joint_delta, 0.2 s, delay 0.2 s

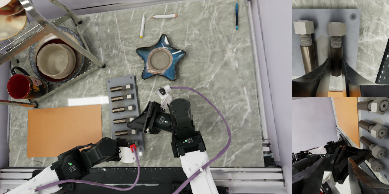R joints 14 91 38 13 -56 60, 268 -72 130, 20 92 -34, -13 -32 -94, 44. L joints -58 96 53 -19 11 20, 172 -4 35, 8 -50 -86, -99 -16 0, 20. Camera 304 -194 707, 10 15 -98, 3 -99 -14

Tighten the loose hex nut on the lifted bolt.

R500500500500500500499 L500500500501494498480
